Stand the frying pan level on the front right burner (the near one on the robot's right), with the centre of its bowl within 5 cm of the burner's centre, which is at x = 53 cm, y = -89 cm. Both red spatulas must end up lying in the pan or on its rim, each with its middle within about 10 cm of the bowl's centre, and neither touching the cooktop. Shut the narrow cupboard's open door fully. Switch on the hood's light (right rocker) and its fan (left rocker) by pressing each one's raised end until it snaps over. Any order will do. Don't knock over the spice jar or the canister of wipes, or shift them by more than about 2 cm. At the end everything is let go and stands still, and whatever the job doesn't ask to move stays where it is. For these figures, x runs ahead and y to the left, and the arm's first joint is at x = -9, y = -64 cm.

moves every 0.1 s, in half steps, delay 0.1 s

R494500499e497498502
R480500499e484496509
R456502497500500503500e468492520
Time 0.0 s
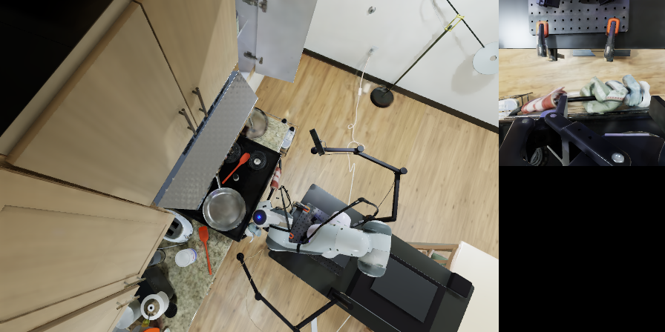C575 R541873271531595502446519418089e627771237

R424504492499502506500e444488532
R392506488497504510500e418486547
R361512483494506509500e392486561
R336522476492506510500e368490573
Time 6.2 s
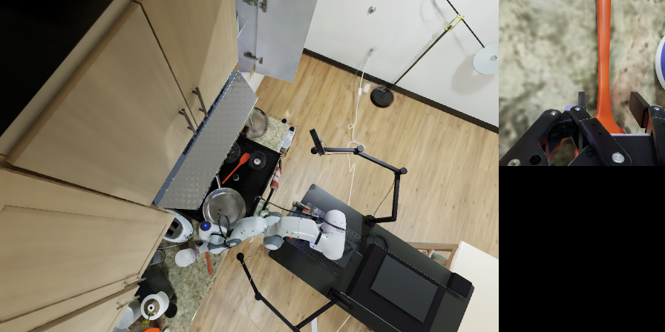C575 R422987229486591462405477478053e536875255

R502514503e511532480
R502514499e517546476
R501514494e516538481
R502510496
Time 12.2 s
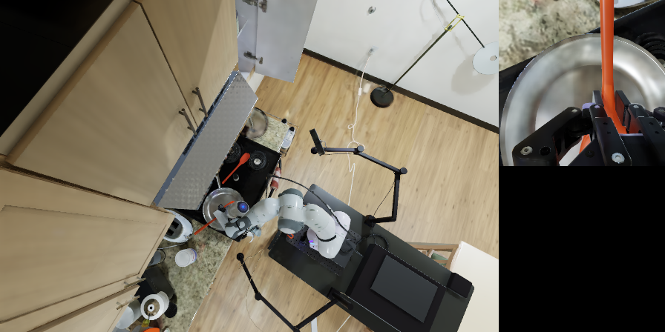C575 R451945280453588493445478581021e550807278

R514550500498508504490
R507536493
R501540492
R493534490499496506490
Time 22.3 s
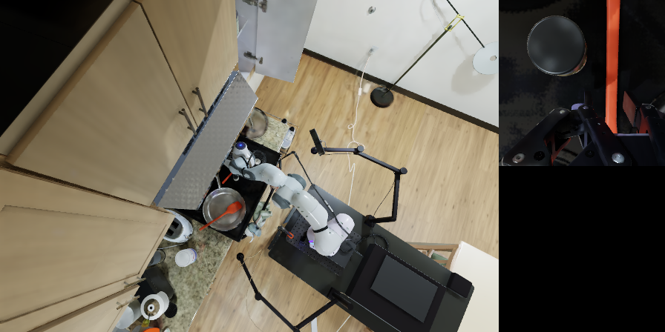C575 R475972368486597479425503566040e556850308

R501538512504496502500
R502538510504496502500
R504540509504496502500
R503538508
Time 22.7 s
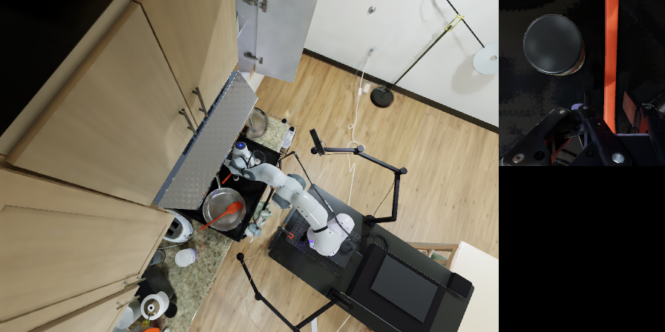C575 R475972369486597479424503565040e556851308

R502530506
R501516504
R500504503
R500496503
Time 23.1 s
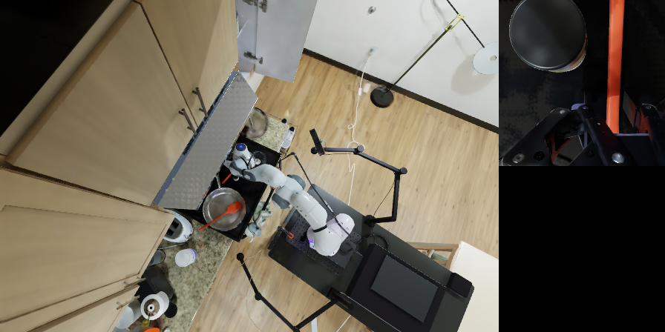C575 R475977369485597481424501565040e556855308

R500494500
R500496497
R501496494
R502498496
R502498496
R503498498
R503498498
R503498498
R503498498
R503498498
R503498498
R503498498
R503498498
R503498498
R502496499500500497485
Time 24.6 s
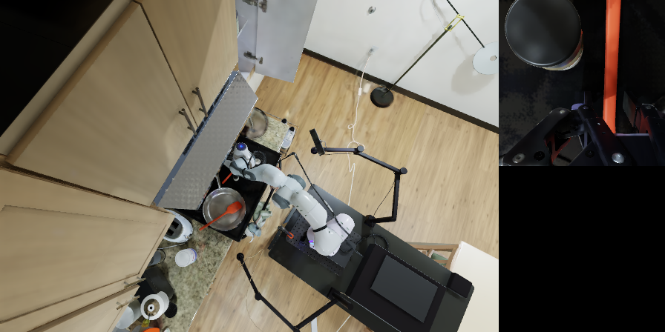C575 R475977370484597481423500564040e557856308

R500496500502502496485
R500496500503502498464
R498496501502502499473
R500496500502502499475
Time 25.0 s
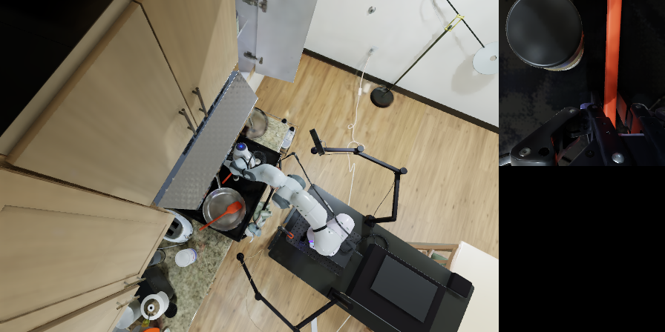C575 R475977370485597481423501564021e556855308

R501498502502502499484
R501498502500502497485
R501498502502502499485
R501498502502502499485
hold
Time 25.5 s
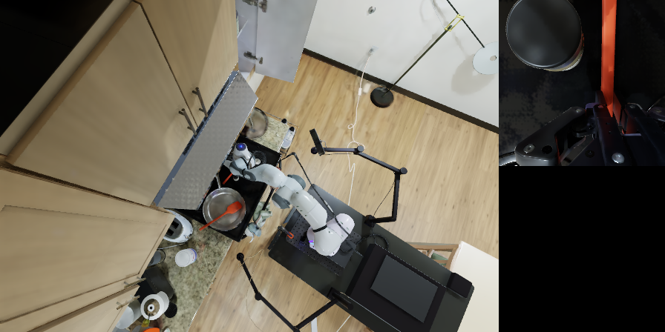C575 R475977370485597481423501564015e556855308

hold
hold
hold
hold
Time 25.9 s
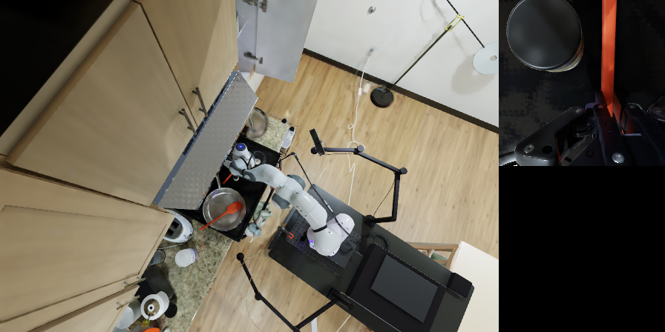C575 R475976370485597481423501564015e556855308

hold
R505476521
R509452540
R520424559
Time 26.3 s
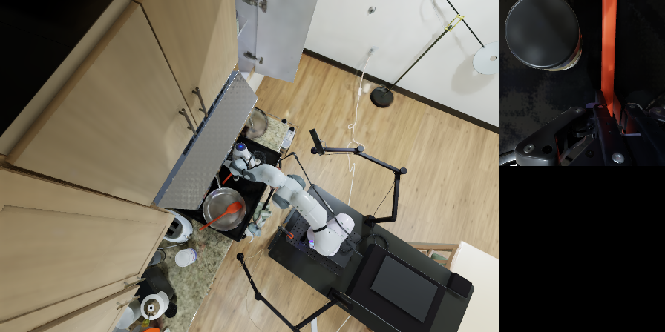C575 R475975371485597482424500565015e556854308

R528402568
R544386569
R556376569
R567374561496494501490
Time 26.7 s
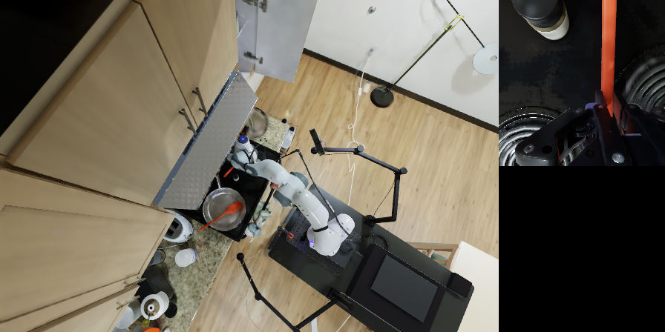C575 R480962382485598484426500567015e559847311

R574372553496494501490
R573368534494494502490
R567364519494494502490
R532394473492496503490
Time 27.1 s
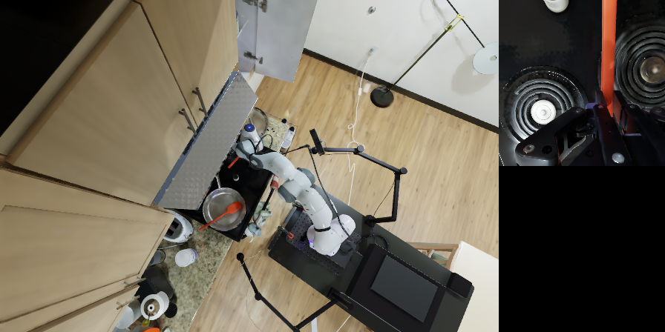C575 R490942393484598484427499568015e564835313

R502426433492498503490
R475456402492500503490
R470480411493500505490
R458494412495502506490
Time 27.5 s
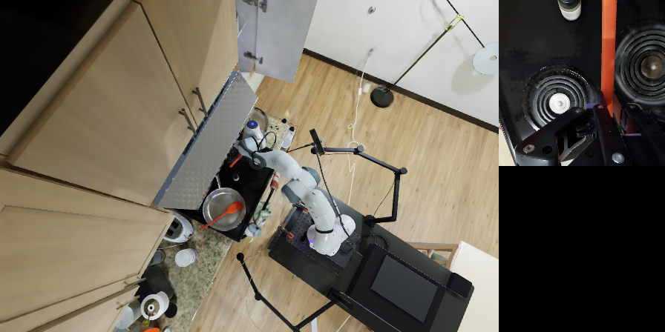C575 R492930386485597482428502569015e567821310

R452502414496504508490
R445506411497504510490
R450502425497504510490
R446500423497504510490
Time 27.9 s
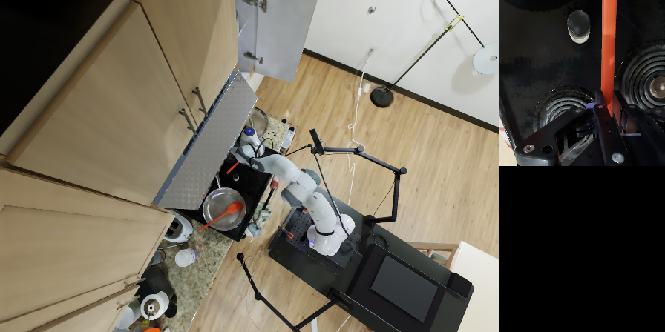C575 R487931374484597481429502571015e565815305

R445498421497506510490
R439500416495506511490
R445498429497504510490
R444498427497504510490
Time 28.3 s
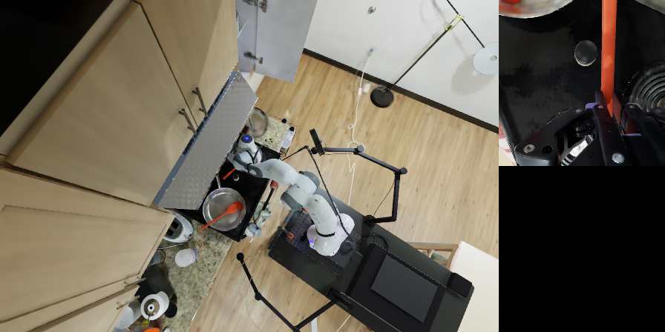C575 R482932365483597481431502573015e564811302

R442498424497504510490
R436500416497506510490
R443498430497504510490
R442498428497504510490
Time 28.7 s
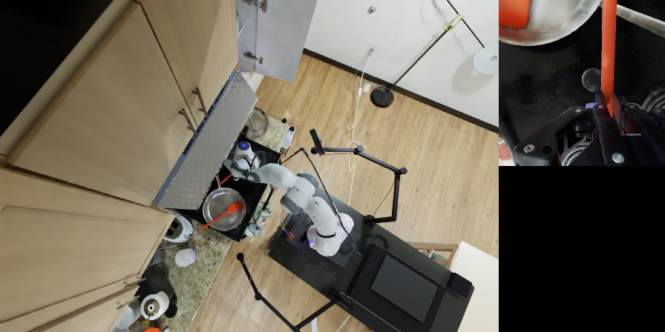C575 R476933353481596481434502575015e562808297

R440498425497506510490
R435498418497506510490
R442498431496504508490
R439498428496504508490
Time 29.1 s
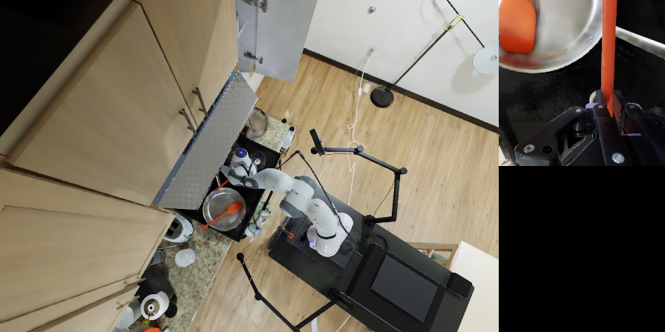C575 R470935342479596481436501577015e560807294

R437498427497506510490
R431498419495506511490
R439498430497506510490
R439498428497506510490
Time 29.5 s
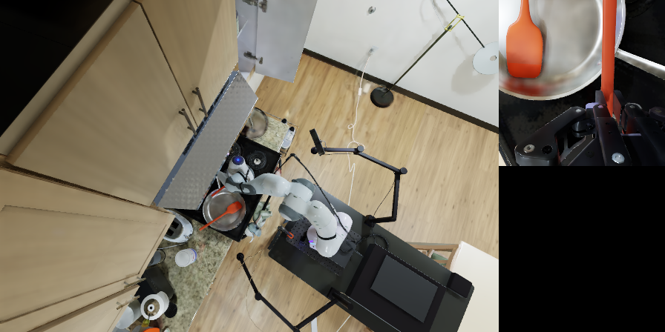C575 R465936333477595480438501578015e558806290

R438498426497506510490
R433498418494506509490
R439496430496504508490
R438504429496504508490
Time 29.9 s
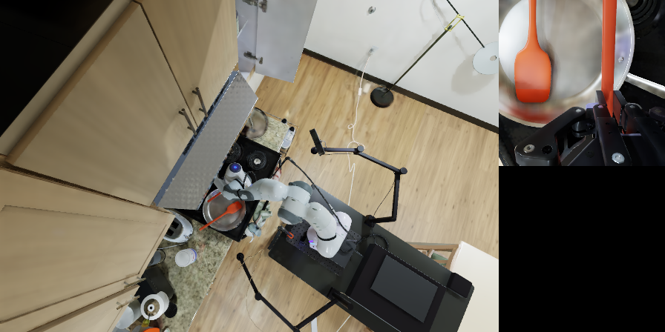C575 R459937322476595480440501580015e556806287

R437512427497506510490
R432520421495506511490
R442518438496504508490
R441534444496504508490
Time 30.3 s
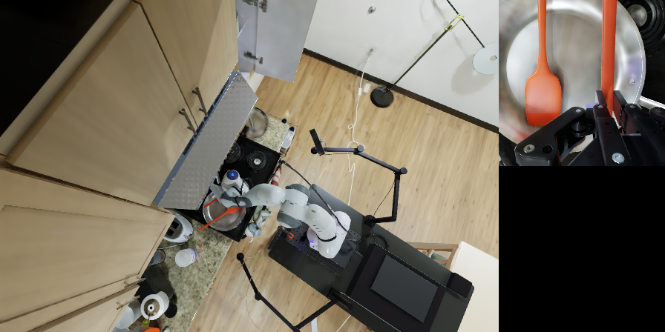C575 R454938312474594480442501582015e553806283

R440550447496504508490
R445546460496502508490
R445562460497502507490
R445570463497502507490
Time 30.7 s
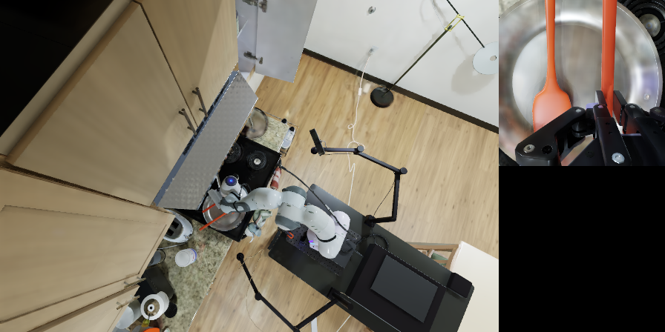C575 R452944304474594480444501583015e550809281

R444556473496502508490e469564512
R441560475497500510490e469570515
R442558480497500510490
R444558483497500510490
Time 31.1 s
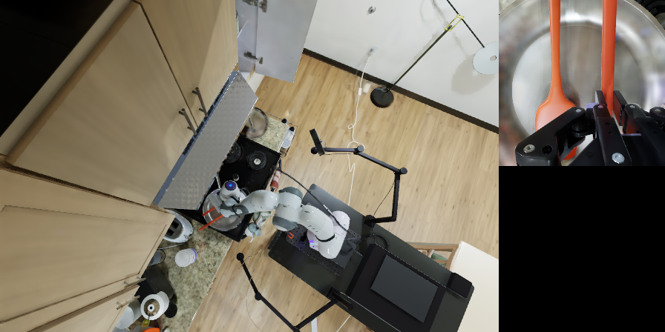C575 R450951300474594481444501583015e547813281

R448550488496500508490
R447544491496500508490
R448536492496500508490
R448532492497500507490
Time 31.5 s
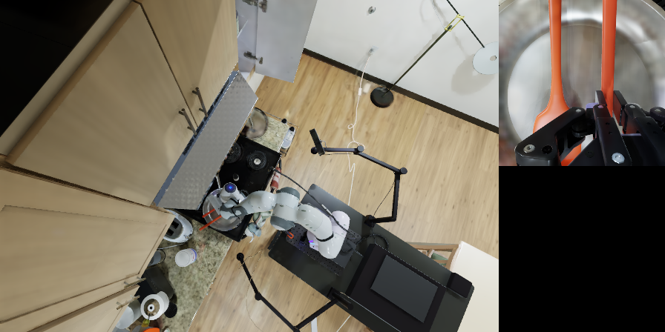C575 R449958298473594480444502583015e545818281

R451530493499500508490
R451530493499500508490
R451530490499500508490
R451530490497498507490
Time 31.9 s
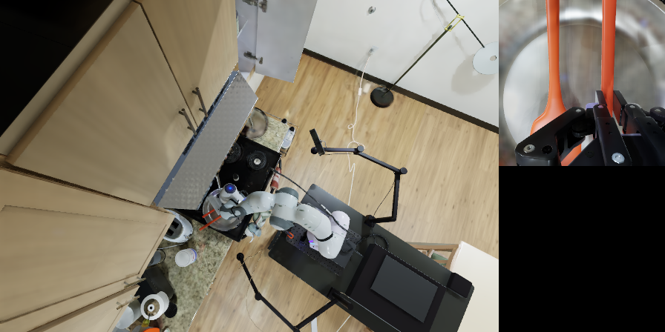C575 R449960298473594481445501583015e544821281

R452528487497498507490
R453522489497498507490
R454518491497498507490
R455516492497500507490
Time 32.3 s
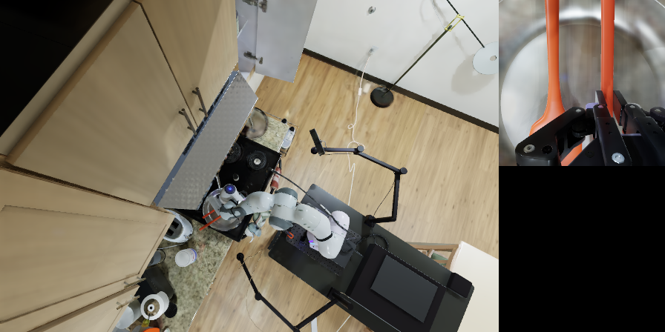C575 R448962297473594480444501583015e543823281

R457516494497500507490
R457516494497500507490
R457516494497500507490
R459516494497500507490
R464514498497500507490
R500500500500500500490
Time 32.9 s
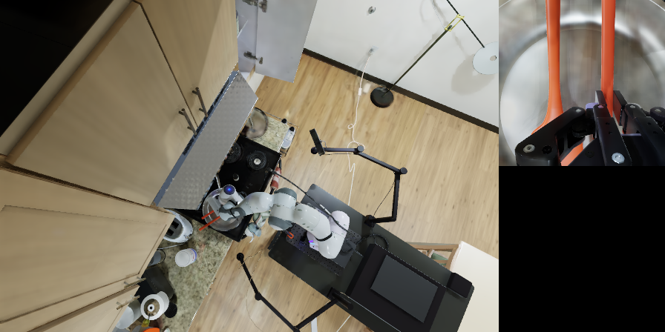C575 R447963296472594480444502583015e543824281

hold
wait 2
R500498500500500500525
R500498500500500500525
R500496500500500500525
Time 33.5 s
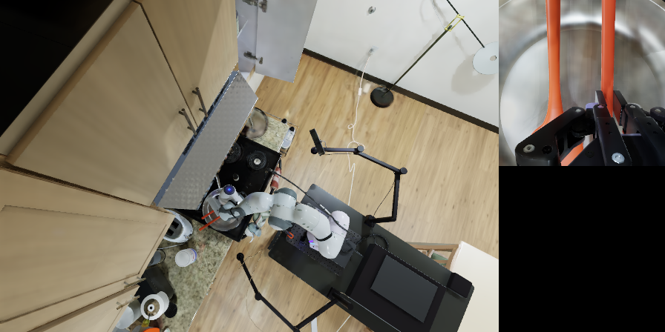C575 R447964295473594479444502583024e543824281

R497492502501500502516
R507464495504496502507
R520436486507492503500
R543428470511488502506
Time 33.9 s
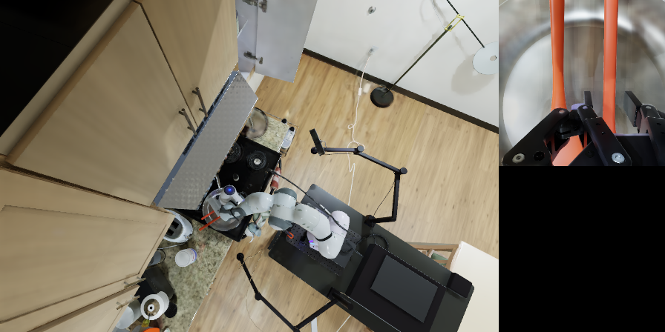C575 R448964295473594480444502583041e543823281

R562426456514484500506
R578432448516480498500
R567446460513482501500
R574460463514482500506
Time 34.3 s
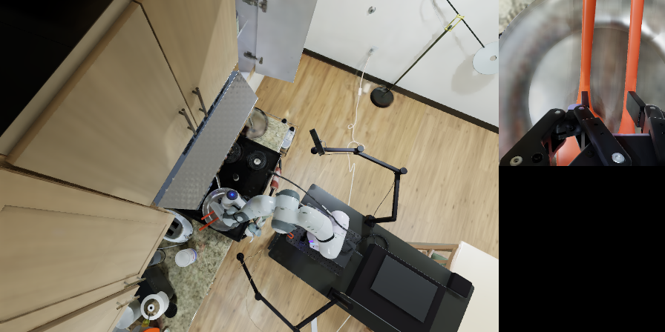C575 R454958288474595483440498580047e546814277

R578470465514482500506
R585476457516480501500
R567476463513482501500
R567474460513482501506
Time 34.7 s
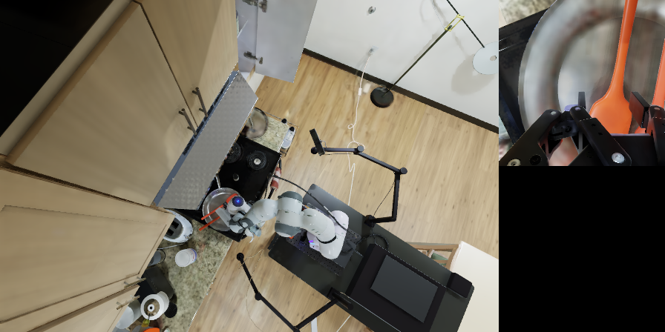C575 R465957282476596487435495576053e548807274

R568474457514482502506
R574474453514480502505
R558474461511482502500
R551490464511482502500
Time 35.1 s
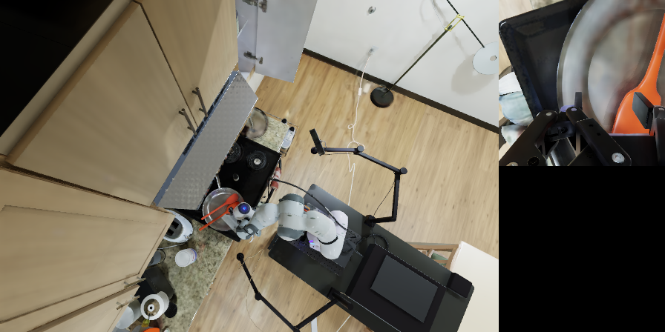C575 R477958274478597491430491570059e550803270

R543502470510484503500
R529504479508486504500
R518516487505490504500
R502524496505492504500
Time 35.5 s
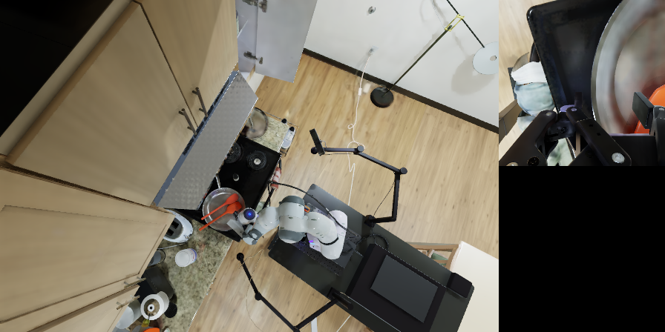C575 R484959270479597493427489567059e550802268

R493532500502492503500
R487528502502492503500
R482526503501494504500
R475522503501494504500
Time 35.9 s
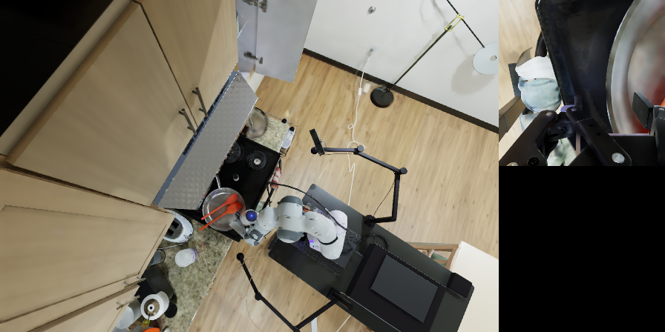C575 R487964270480598494426488566059e548804268

R471520503501494504500
R470518506501494504500
R470518506500494507500
R470520506500494507500
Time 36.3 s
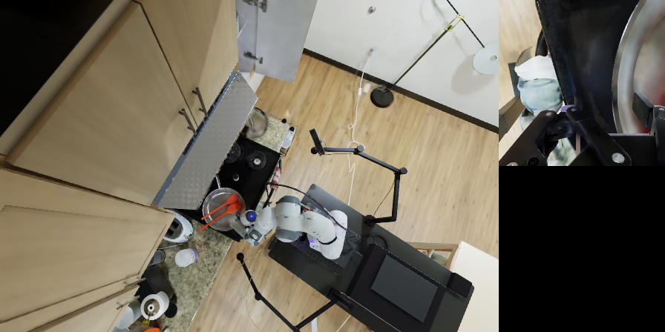C575 R487967269480598495426488566059e547807269

R472518505499494506500
R473512507501496504500
R470506506501496504500
R470500506501496504500
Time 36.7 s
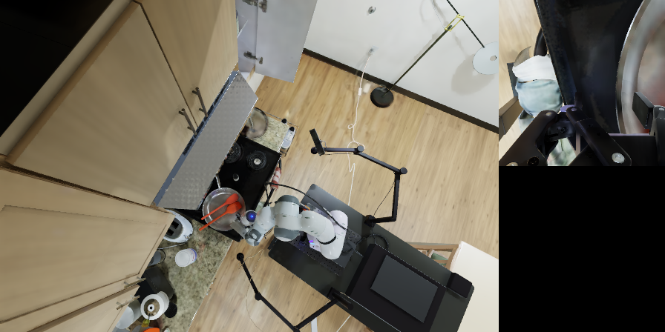C575 R487969269480598494426488566059e546809270

R472498505501496504500
R475498506501496504500
R475498506501496504500
R478500503501496504500
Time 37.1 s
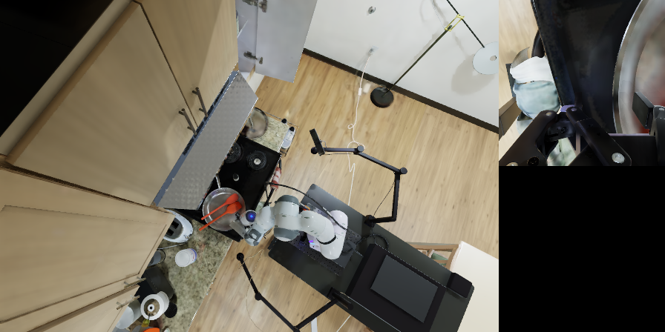C575 R486969270479598495426488566059e545810270

R485500503
R493502500
hold
hold
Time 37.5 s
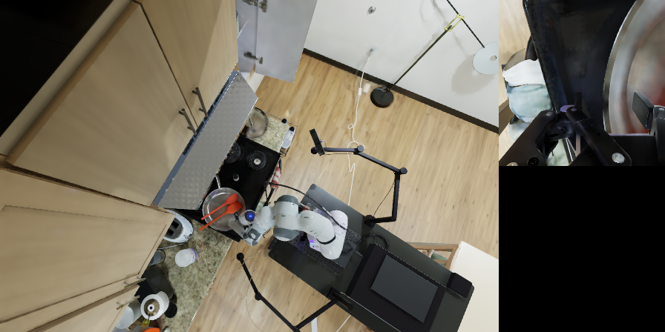C575 R484969270478597495425486565059e545811270

hold
hold
hold
hold
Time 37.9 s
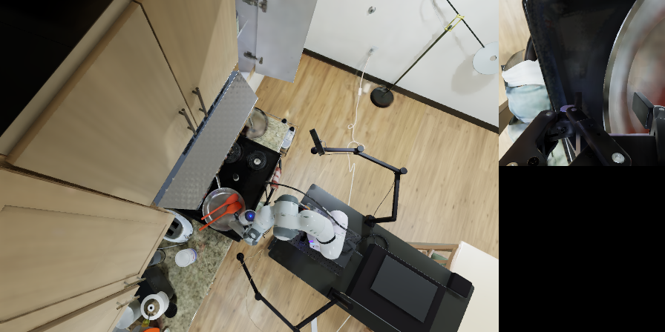C575 R484970270477597494425486565059e545811270

hold
hold
R504498499500500500476
R508498497500500500476
R509498496500500500460
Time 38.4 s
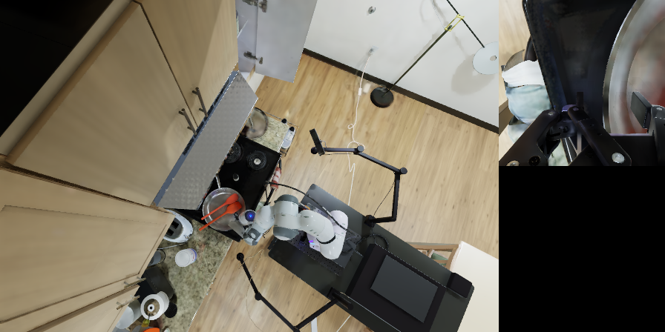C575 R483970270477597494425486565051e545811271

R513500494500500500460
R514484495497498495463
R516470498494494492473
R523454501491490487482
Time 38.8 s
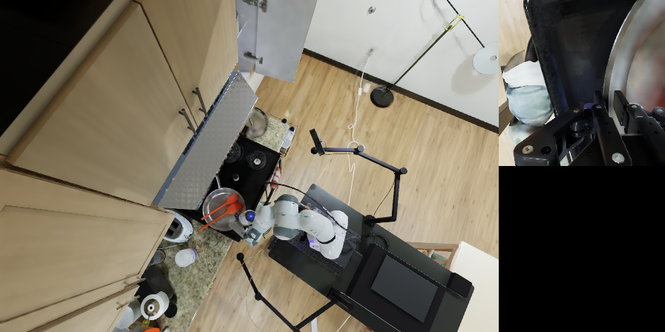C575 R483969270477597494425486564018e545810271

R533442506487490482483
R555442513487484482483
R578446516489480481484
R604462520493474483485
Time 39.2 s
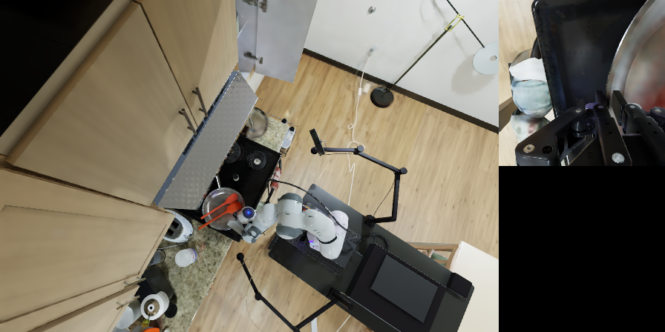C575 R484963271481598489420491559015e549805272

R623474519494472485486
R605482507494478487490
R612486507494476487490
R619488507495474489490
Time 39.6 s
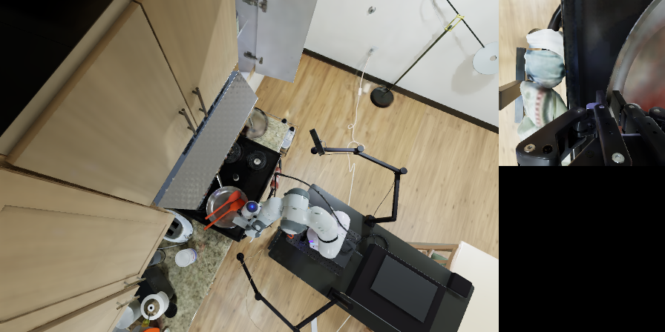C575 R493960277484598487413493548014e555801278

R612490502495476489490
R619492509495474489490
R621492513495472489490
R621492515496470491490
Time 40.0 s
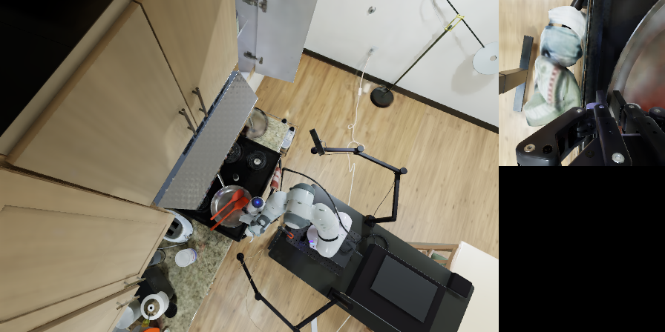C575 R505960283487598485407493535014e561798284

R623492521496468491490
R623490526496466491490
R618488525496468491490
R614486530496466491490
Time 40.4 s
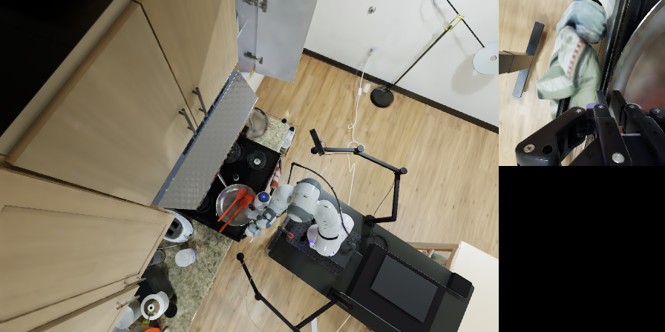C575 R516961289490598484403493523014e566797290

R610484535498466490490
R603484535498466490490
R601482544498464490490
R599482550498464490490
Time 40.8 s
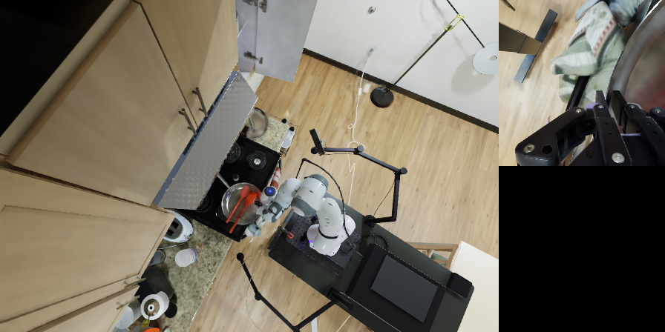C575 R527961297492598483400494507015e573796295

R594482554498466490490
R590482559498466490490
R585484565497466492490
R578484565497466492490
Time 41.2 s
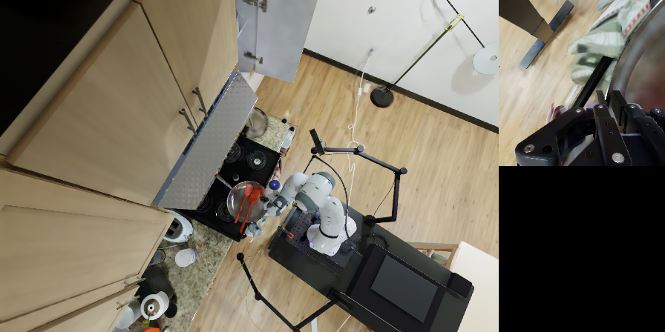C575 R538961307496598482401495491015e579795299

R569484574497464492490
R558484579500464493490
R552484578500466493490
R550486582499466491490
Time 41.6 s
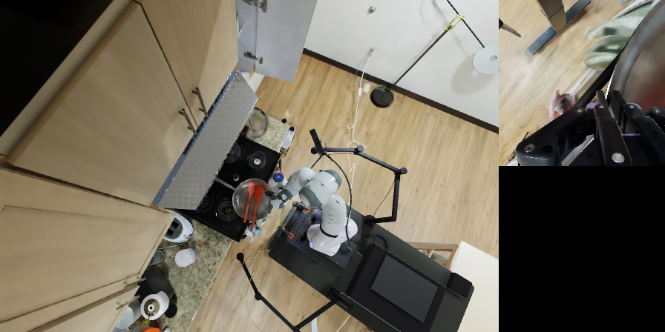C575 R546961318499598482404495474013e585795303

R552488588499466491490
R549490588499470491490
R546494593497470492490
R539496597497470492490
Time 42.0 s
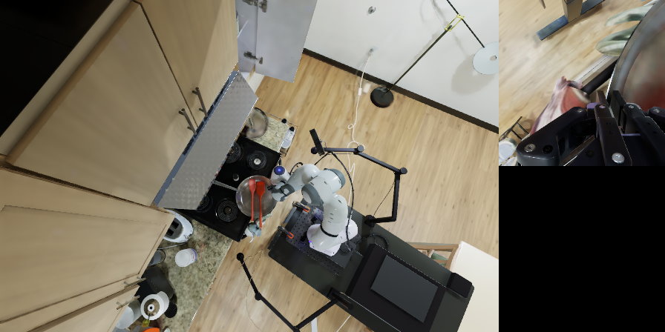C575 R551959332503598483410495456013e589795305

R535500595497470492490
R527500598500470493490
R522502604500468493490
R519502599501468494490
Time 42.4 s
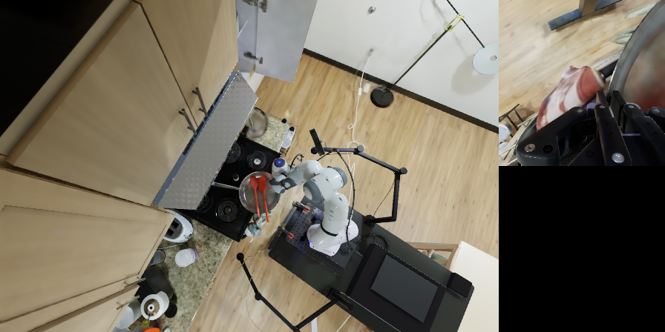C575 R554959343506598483417496445013e591798308

R515502605501468494490
R511500607502466496490
R509500604502468496490
R503500605502466496490
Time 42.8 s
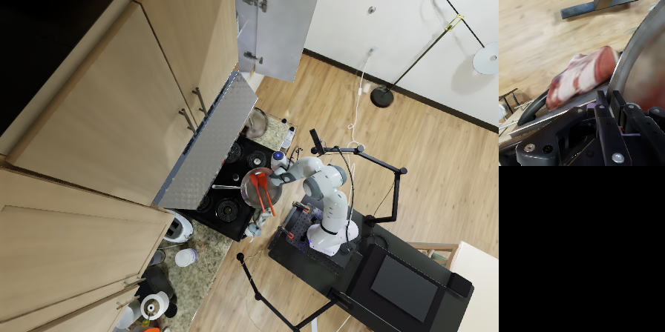C575 R554959356508599486427496432013e592801312

R498500609502466499490
R495500601502468499490
R489500606503466500490
R485500608504466499490
